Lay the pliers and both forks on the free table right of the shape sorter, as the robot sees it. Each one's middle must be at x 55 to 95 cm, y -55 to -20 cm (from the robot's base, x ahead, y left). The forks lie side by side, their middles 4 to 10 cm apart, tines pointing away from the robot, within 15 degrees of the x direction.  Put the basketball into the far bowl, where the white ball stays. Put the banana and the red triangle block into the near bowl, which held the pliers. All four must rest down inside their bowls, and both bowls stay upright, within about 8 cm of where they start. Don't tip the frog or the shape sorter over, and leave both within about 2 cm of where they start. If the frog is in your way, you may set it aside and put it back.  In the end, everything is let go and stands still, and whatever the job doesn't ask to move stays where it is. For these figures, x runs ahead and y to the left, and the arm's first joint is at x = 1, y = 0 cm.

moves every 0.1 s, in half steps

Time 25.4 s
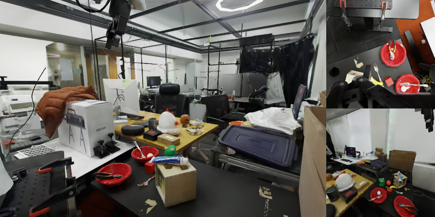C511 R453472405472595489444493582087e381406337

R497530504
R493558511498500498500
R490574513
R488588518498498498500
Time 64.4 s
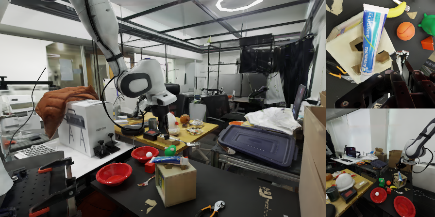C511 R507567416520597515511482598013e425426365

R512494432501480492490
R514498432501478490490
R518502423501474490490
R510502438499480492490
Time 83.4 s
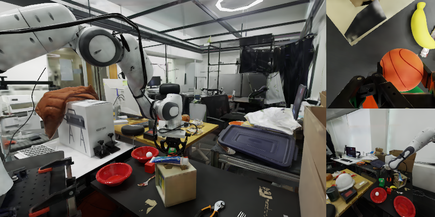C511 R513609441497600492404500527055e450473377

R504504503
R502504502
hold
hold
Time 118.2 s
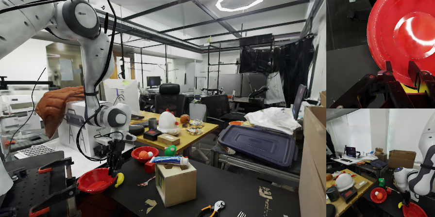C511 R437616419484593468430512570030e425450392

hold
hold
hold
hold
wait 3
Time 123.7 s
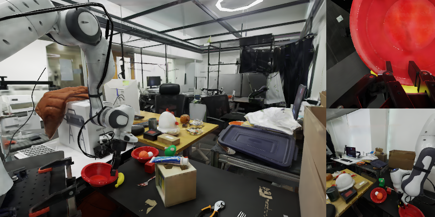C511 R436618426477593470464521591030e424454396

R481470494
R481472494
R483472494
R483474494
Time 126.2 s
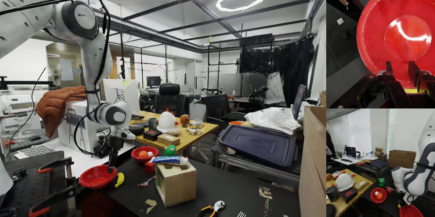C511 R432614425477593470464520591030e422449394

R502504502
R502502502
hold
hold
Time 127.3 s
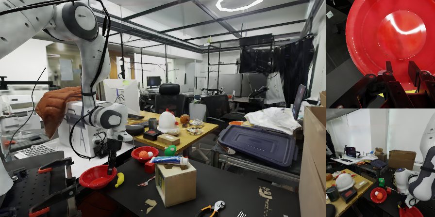C511 R431617427483596480470514594030e421450395

R449510480525520471500
R457512479524520469500
R471520479523518473500
R481530480519518475500
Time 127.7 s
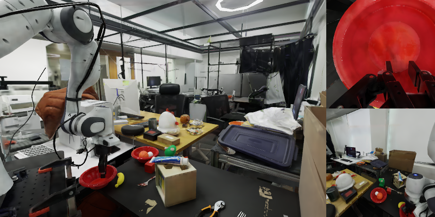C511 R424621426495600495479504598030e415452400

R492536483512512484500
R500540486505508489500
R511528491501506494500
R520514497499504496500
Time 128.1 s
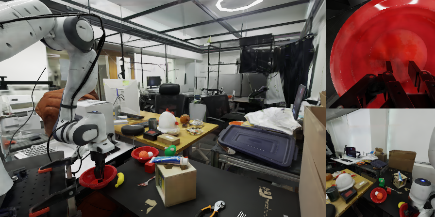C511 R422626424498600499482501598030e414457403

R525504503
R527500503
R526498501
R528500498
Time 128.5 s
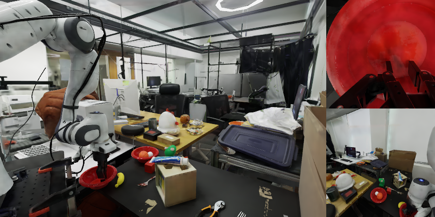C511 R424626425500600500483500599030e414458404

R532500496
R534500496
R536502495
R538502497
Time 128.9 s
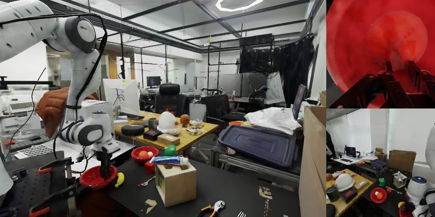C511 R428626426500600500485500599030e416458403

R542502497
R544502498
R544502496
R544502496496496501500
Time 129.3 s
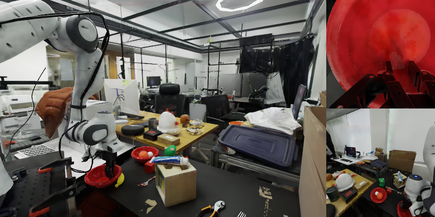C511 R435626427501600500486500599030e419458401

R542502497496496501500
R542502499496494501500
R540502499496494501500
R538502497496494501500
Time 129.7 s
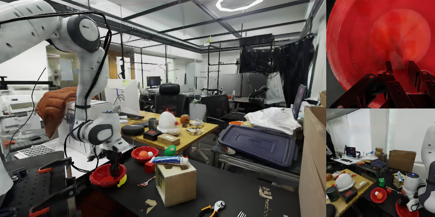C511 R441626428501600501486499599030e422459400

R530502496496496502500
R526502495494496503500
R522502495494496503500
R522502495496494502500
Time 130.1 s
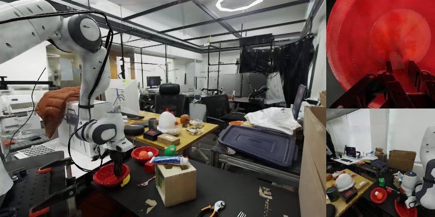C511 R444626429501600500486500599030e424459399

R516502496496494501500
R515502494496494501500
R515502494496496502500
R513500494496496502500
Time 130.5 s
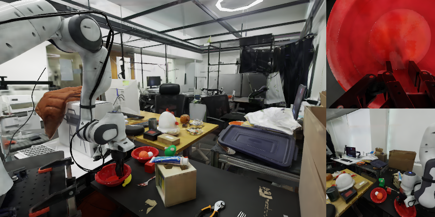C511 R446626429501600501486499599030e424459398

R511500493496496502500
R507500493496496502500
R503500494496494502500
R501500494496494502500
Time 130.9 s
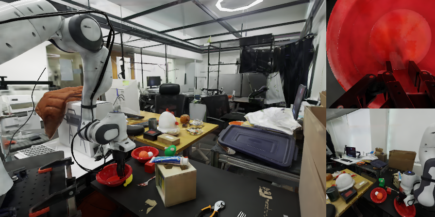C511 R447626429501600500486500599030e425459398

R501500494
R501500496
hold
hold
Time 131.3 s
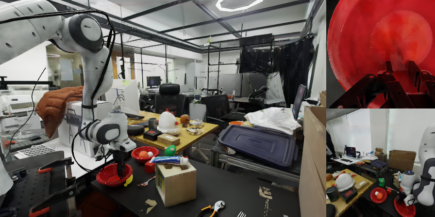C511 R447627428500600499484501599030e426459397

hold
hold
R484496498497500506500
R466496498496500515500
R447494497495500527500
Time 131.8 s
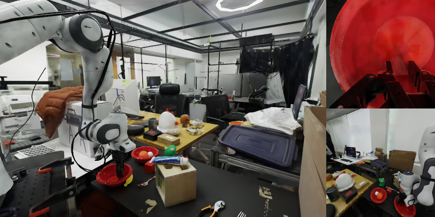C511 R445627427496600497483502599030e427459396

R437490498496502535500
R435486496497502539500
R434484492497502539500
R439486494498502531500
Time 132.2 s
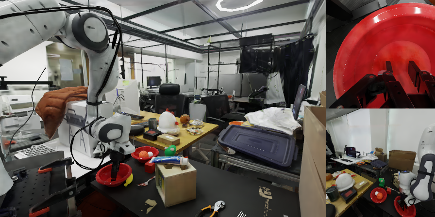C511 R436627426479598494483502599030e434459390

R443488495499500522500
R445492499500500514500
R443494499501500508500
R441496495
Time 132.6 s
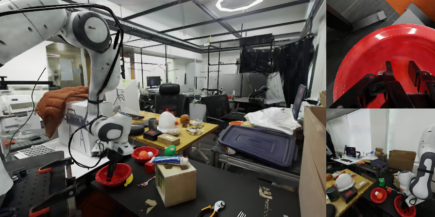C511 R429626425470595493482501598030e437459387

R441498493
R445498493
R447498495
R447498495502506498500
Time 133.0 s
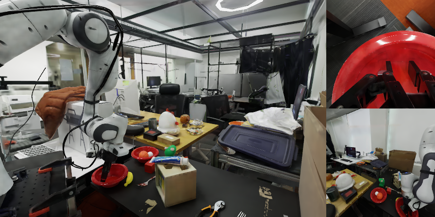C511 R423626424469595493480501598030e436459388

R447496495499508496500
R451496496499508496500
R455496498499508496500
R466494500501508496500
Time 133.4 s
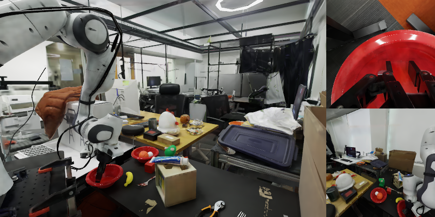C511 R417626423469595492479501598030e435459389

R476494501501510496500
R484494500501510496500
R490494499502510498500
R504482503502508498500
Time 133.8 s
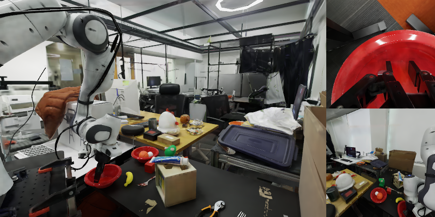C511 R415626423469595492480501598030e434458390

R519468506500508498500
R527434507500510498500
R533402506500508498500
R529396502494522499521
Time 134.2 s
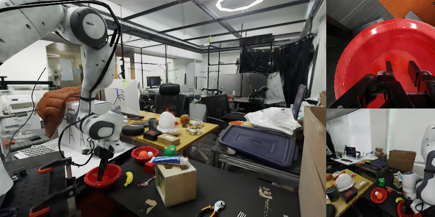C511 R421621425470595494482501598032e434454387

R522400497490536497521
R519418494486548498518
R517436494484554498509
R521454493482556498500
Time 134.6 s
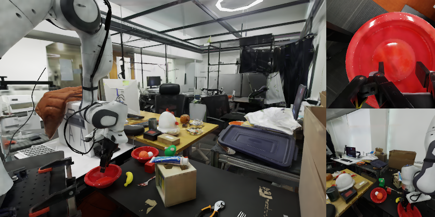C511 R426611426470595494498505600051e431445383

R529466492481556496500
R535476493481556496500
R538482499481556496500
R539486503481556496500
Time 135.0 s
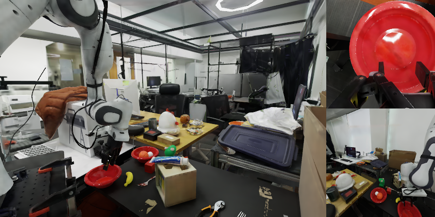C511 R432608425469595495524513596051e430443382

R537488507481556496500
R537490509481556496500
R537490509481558496500
R537490509481558496500
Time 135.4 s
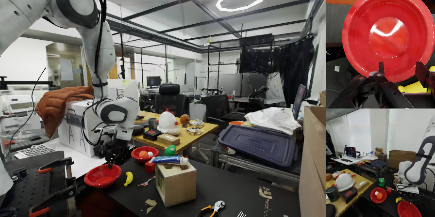C511 R440607425469595495551521584051e429443383

R537492509481558496500
R538494511481556496500
R538496511483556496500
R538498513484558498500
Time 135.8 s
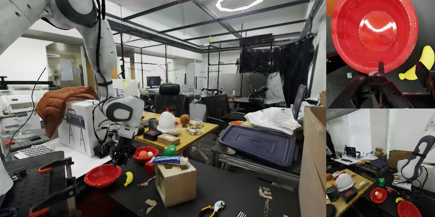C511 R446606426470595495568525569051e428443384

R538502513484558498500
R540508513482558498500
R540514515482558498500
R538524517484556498500
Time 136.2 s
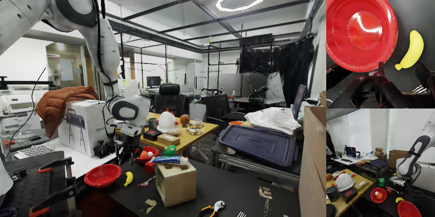C511 R454605426469595496585529543051e428444386

R533528520486550498500
R525528519488542498500
R518528518490534497500
R512528517492528499500
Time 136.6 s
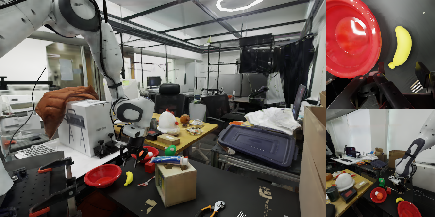C511 R458608427470595496592530526051e428448388

R508526517494524499500
R508524515494522499500
R508524515494522499500
R508522515494520499500
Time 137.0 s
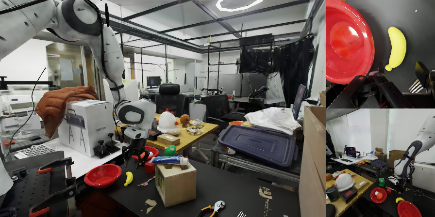C511 R460611428470595496593530519051e429450390

R504518514496518501500
R502514512496514501500
R499510510498510500500
R497508510498510500500
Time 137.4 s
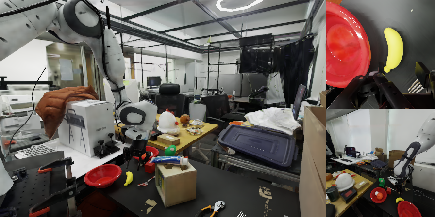C511 R461612428470595496594531515051e429452390

R495506511498508500500
R495506511498508500500
R495506509498506498500
R497504506
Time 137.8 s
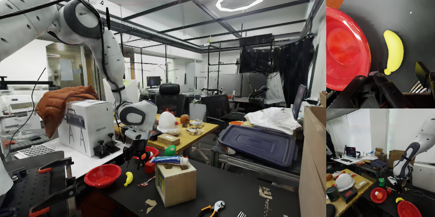C511 R461613430469595496594531512051e429453391

hold
hold
R504500498
R504500498
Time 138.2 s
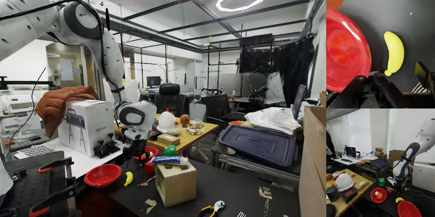C511 R460613430470595496595530511051e428453392

hold
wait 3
R494522499501500496500
R490542499503500490500
R486558500503500490500
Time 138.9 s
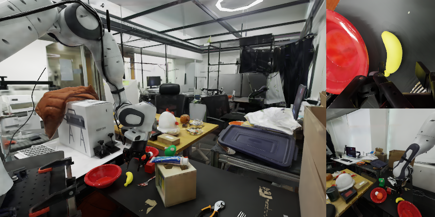C511 R461616429472596496595529510051e428455393

R480564499503498492500
R480556499501498494500
R486546502
R493534507
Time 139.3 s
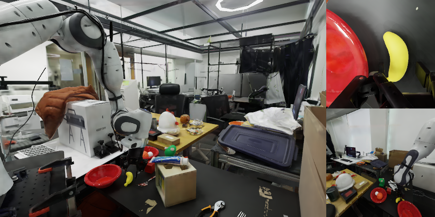C511 R458623428474596495596527510051e429460395

R497528510
R500518512
R499510510
R499506510
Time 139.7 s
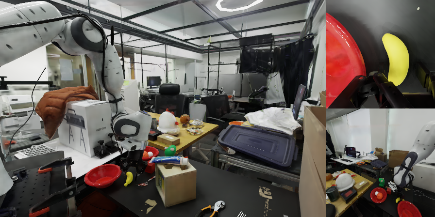C511 R457626428474596495596526510051e429462396

R499502510
R499502510504498499460
R499502508504498499460
R499502506504498499460
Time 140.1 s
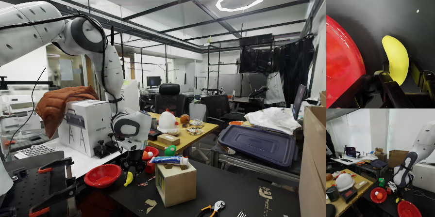C511 R457626429474597496596526510034e429462396

R501502504504498499461
R500502500502498500470
R500502500502498500473
R500502500502500500473
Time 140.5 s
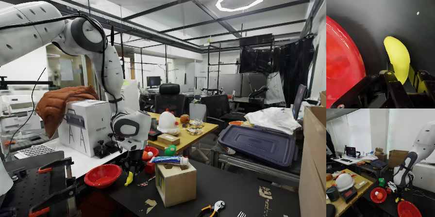C511 R457626429475597496596526511026e429462396

R500502498502500500473
hold
R499502496
R499502496
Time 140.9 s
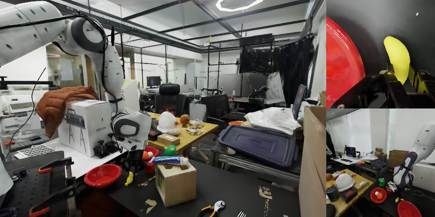C511 R458626430475597497596526511026e429462396

R498502496
R498488496
R498472496
R498446496
R498420496
R495390495
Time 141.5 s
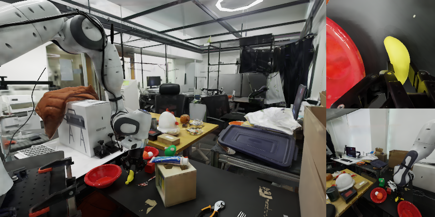C511 R459623431476597498596524512026e429459395

R493368491
R488388485
R483418480493500505490
R481448476493500505490
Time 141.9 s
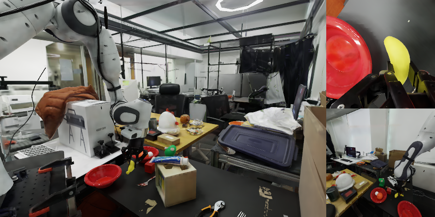C511 R460611432476597501596524512026e426450392

R483470474490500503490
R485478476490500503490
R487478479492500503490
R490478487494500503490
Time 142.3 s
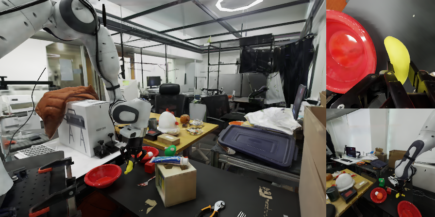C511 R458610430475597498596525512026e425449392

R495480493
R498486496
R499494496
R502500498
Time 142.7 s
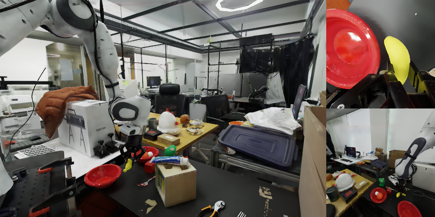C511 R457607429474597497596526512026e423446391

R502504498
R502506500
R502504502
R502504502
R502504502
R502504502
R502504502
R502504502
R502504502
R502504502
R502504502
R502504502
R502504502
R502504504
R476502503503486494490
R450500504509472489490
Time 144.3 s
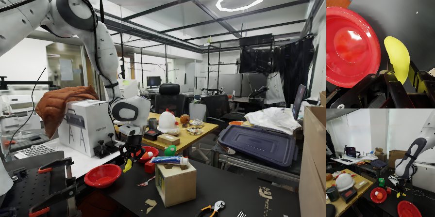C511 R457608429475597497596525514026e423446392

R428500505512458482490
R413494501512452480490
R411484497511448478490
R415476495511446478490
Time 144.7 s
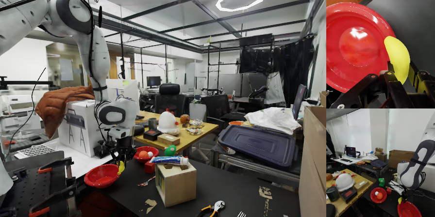C511 R447611431483599497593517533026e419446394

R418470492511446478490
R420470488509446479490
R424486487507446479490
R430502487505448479490
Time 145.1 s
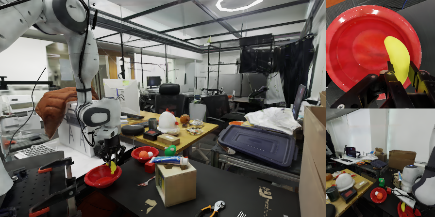C511 R435610432494600498582506556026e412444396

R450504488504462485490
R472520489503476490490
R493530491503486494490
R503538492501492496490
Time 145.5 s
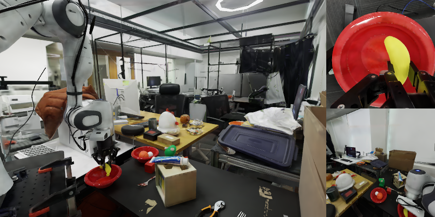C511 R428613430499600499573502568026e408446400

R505532495501494496490
R504530501504494498490
R505526505504494498490
R505524505504496498490
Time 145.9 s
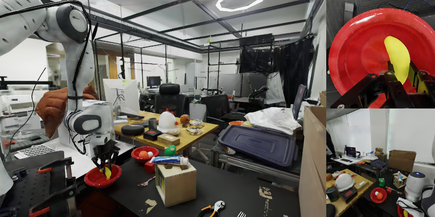C511 R428617430500600498573502568026e409449402

R504522503
R504522503
R502522504
R502518504
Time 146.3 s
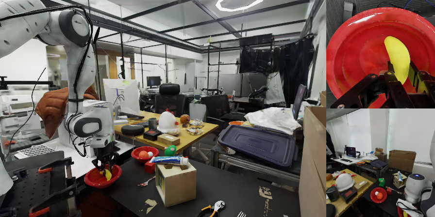C511 R428621430500600498573501568026e410452403

R502512504
R502506504
R504502503504496499514
R504500503504496499513
